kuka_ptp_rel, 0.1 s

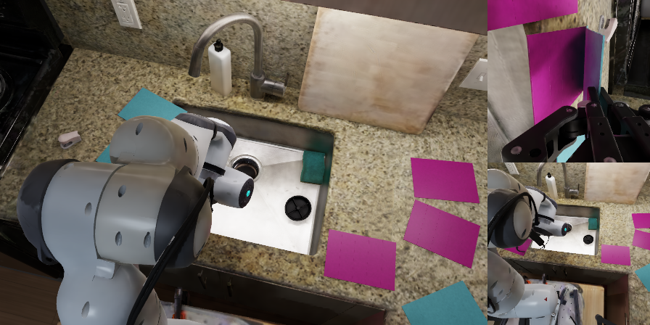R joints 3 10 -7 -149 101 118 -67, 467 152 65, 37 83 -42, 17 39 91, 2. Camera -3 -165 1023, 46 5 -89, 12 -99 0

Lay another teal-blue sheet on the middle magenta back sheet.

PTP_REL {A1 -0.07, A2 0.48, A3 0.02, A4 0.12, A5 0.17, A6 -0.13, A7 -0.38}
GRIP(0.1)
